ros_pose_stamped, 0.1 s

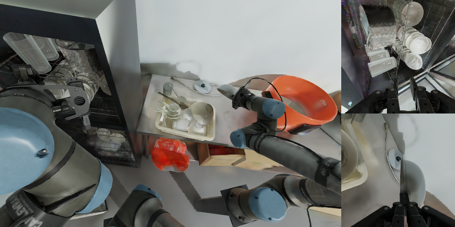R 541 -412 243, 77 -12 -63, 46 -58 67, 3. L 397 402 545, 78 37 -50, -54 1 -84, 26. Camera 88 148 838, 53 -20 -82, -20 -97 10
right_pose: {position: {x: 0.5407, y: -0.4120, z: 0.2435}, orientation: {x: 0.815, y: 0.386, z: 0.357, w: 0.243}}
right_gripper: {position: 0.0029}
left_pose: {position: {x: 0.3968, y: 0.4022, z: 0.5447}, orientation: {x: -0.669, y: 0.550, z: -0.215, w: 0.451}}
left_gripper: {position: 0.0261}

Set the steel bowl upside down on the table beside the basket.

right_pose: {position: {x: 0.5456, y: -0.4166, z: 0.2251}, orientation: {x: 0.802, y: 0.403, z: 0.363, w: 0.251}}
right_gripper: {position: 0.0000}
left_gripper: {position: 0.0258}
